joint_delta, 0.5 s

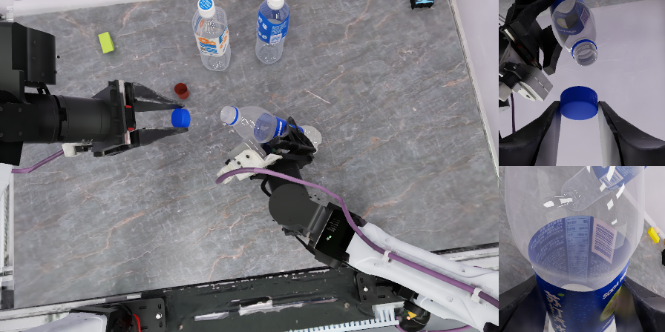R joints 54 89 38 34 44 -32, 330 -68 151, 96 16 -21, 26 -70 67, 48. L joints -12 97 99 -74 41 -105, 324 95 288, 10 -70 -71, 99 -1 14, 29. Camera 166 5 726, 17 -2 -98, -12 -99 0

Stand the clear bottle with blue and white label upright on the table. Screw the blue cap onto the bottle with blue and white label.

R525646500927546251486 L486484495521522478493
